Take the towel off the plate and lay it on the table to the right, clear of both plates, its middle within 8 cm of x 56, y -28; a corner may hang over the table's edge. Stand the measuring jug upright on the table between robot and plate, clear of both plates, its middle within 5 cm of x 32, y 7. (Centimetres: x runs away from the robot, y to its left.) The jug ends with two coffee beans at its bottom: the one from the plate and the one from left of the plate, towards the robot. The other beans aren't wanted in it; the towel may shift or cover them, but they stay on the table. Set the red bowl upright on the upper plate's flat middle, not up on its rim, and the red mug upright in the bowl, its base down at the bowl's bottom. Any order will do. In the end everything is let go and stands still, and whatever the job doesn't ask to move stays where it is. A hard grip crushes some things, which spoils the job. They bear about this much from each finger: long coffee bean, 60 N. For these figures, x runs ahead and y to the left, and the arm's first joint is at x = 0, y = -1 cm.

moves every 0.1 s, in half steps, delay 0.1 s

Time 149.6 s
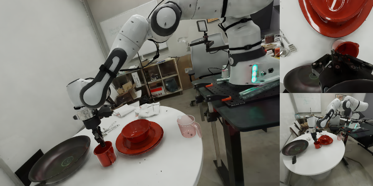C518 R418597389502600494533494406005e526484404

hold
hold
hold
R499480497
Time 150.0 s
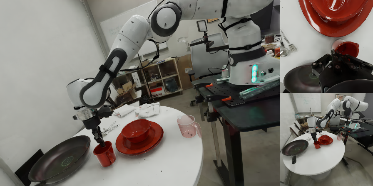C518 R418597389502600494533494406005e526484404

R496460494
R492422493
R493386491
R500356494
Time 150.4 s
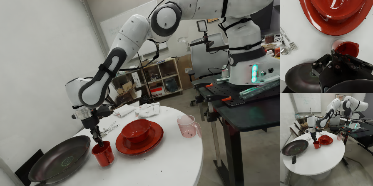C518 R416594388500600494534494406005e526483404

R510336497
R520372498500502494495
R530416500499502491495
R536458500499502491495
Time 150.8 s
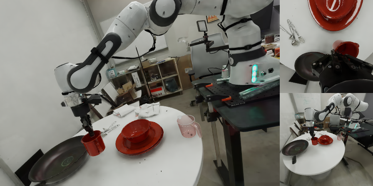C518 R412576388498600495535496406005e527475403

R536482500499504491495
R534488499499504491495
R527484501498504493495
R523480500498504493495
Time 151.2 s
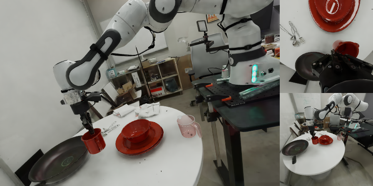C518 R413575388500600495535496406005e527472403

R522484499498502495495
R520492498498502495495
R516502497
R510508497
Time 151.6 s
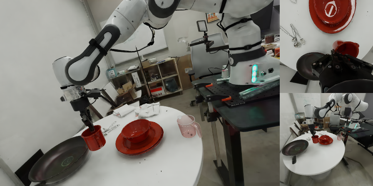C518 R415571388501600494533494406005e528469404

R503510497
R498508499
R494504500
R491502501
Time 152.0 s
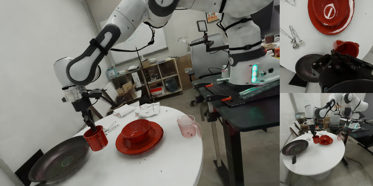C518 R417572388503600494533493406005e528467404

R491500501
R491500501
R492500499
R492500499
R492502499
R492502499
R494504500
R496504499
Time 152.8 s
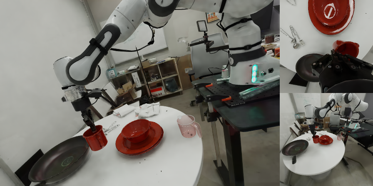C518 R417572388502600494533494406005e528468405

R496506499
R496506499
R496504499
hold
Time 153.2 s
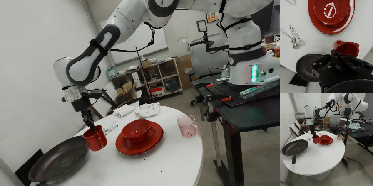C518 R416572388502600494533493406005e528468405

hold
hold
hold
hold
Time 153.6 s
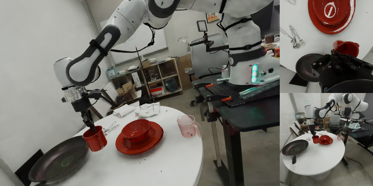C518 R416572388502600494533493406005e528469404

hold
hold
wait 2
R522500516
R542500531
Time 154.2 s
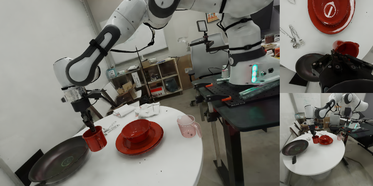C518 R416572387502600494533494406005e528468405

R570498548
R593492562
R608482567
R619478567
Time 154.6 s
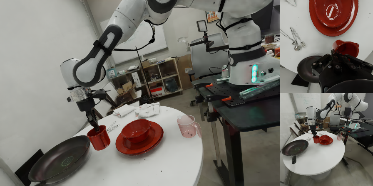C518 R420575393500600494532494405005e530463407

R624476564
R628476559
R605478540
R605480540
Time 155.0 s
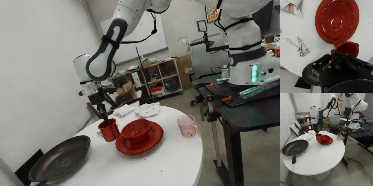C518 R431574402501600494532494405005e534451412

R605480540
R613482548
R593482537
R594490539
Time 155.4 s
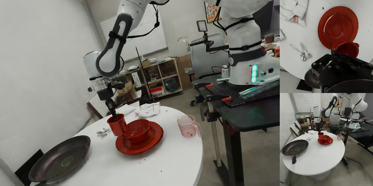C518 R441574409501600494532494405005e539443415

R596500540
R583522529
R569540522
R550552509
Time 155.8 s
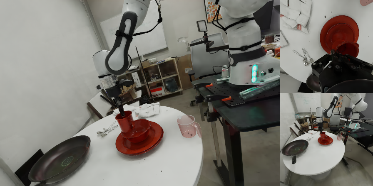C518 R450576414501600494532494405005e542439418

R533554503
R523546502
R518544502
R515538505
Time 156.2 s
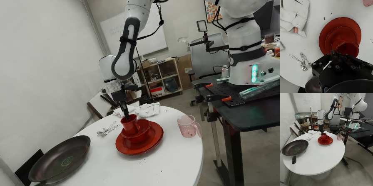C518 R454584415502600493531493405005e541441419

R511532504
R509526505
R509522505
R509520505
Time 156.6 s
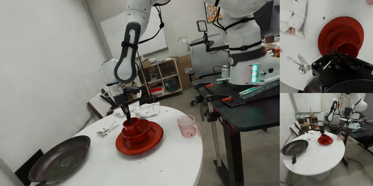C518 R455588414502600493531493405005e539444419

R509516505503494499495
R509516505504494499495
R511516506504496499495
R509514505
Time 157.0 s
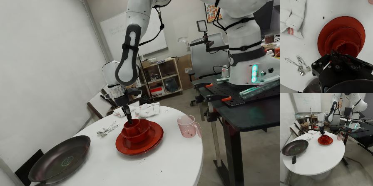C518 R455591414502600492531492405005e539445420

R509510505504496499535
R509506505503496499535
R507504505503496499533
R507504505503496499524
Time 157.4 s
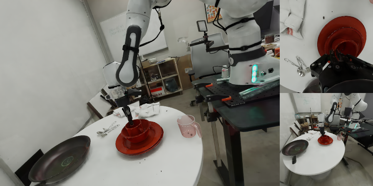C518 R455592414502600493531492405020e538446419

R507504505503496499515
R507502505503496499506
R508502503
R506500500
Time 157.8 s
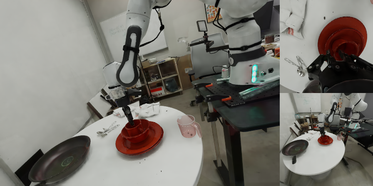C518 R456592415502600494532493406039e538446419

R504500499
R504500499
R504500499
R504500499
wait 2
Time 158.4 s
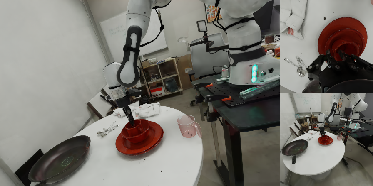C518 R456593415502600494533494406039e538446419

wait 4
R501472503
R501446504
R502406505
R509372505
R524348498499500497520
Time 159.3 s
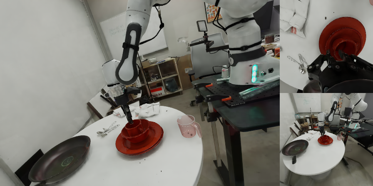C518 R454587416501600495533495406039e540443419

R537338490497500497520
R538380488495502496518
R538426488496502494509
R531468490496502494500
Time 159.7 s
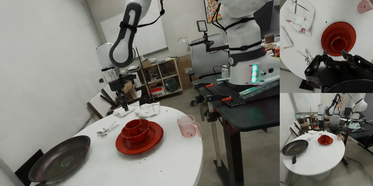C518 R455567416500600496534497406060e548431417

R524494491493502495500
R516502491493502495500
R511500491493502495500
R505496493
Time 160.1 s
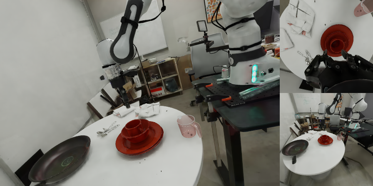C518 R458565415501600496534496406060e551429417

R501494496
R499494497
R498494499
R496494499
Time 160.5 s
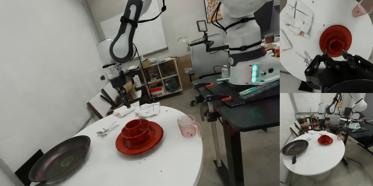C518 R459565415502600494533493406060e551429418

R496496501
R496498501
hold
hold
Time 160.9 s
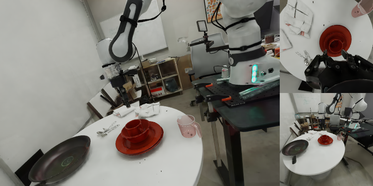C518 R459565415503600494533493406060e552428418

hold
hold
hold
hold
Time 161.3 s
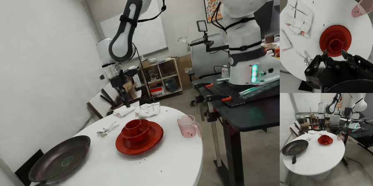C518 R459564415503600494533493406060e552428418

hold
hold
hold
hold
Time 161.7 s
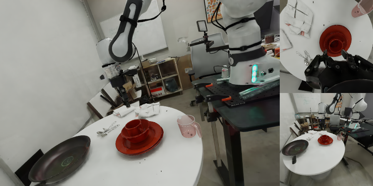C518 R459564415503600494533493406060e552428418

hold
hold
hold
hold
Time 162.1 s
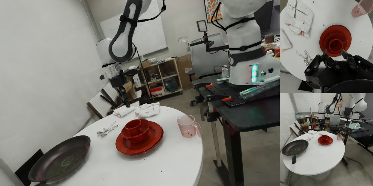C518 R459564415503600494533493406060e552428418

done
